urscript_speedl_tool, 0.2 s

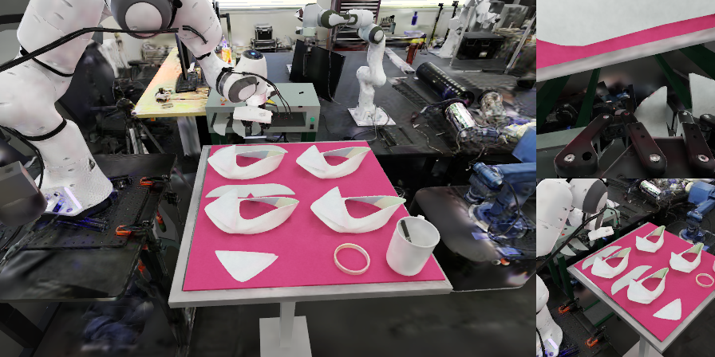R -49 609 1063, 0 97 26, -98 -5 18, 41. Camera 632, 0 63 78, 100 0 0

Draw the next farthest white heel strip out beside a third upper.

speedl(in_tool([0.009, 0.001, -0.012, 0.00, 0.00, 0.00]), a=5)
rq_move(250)
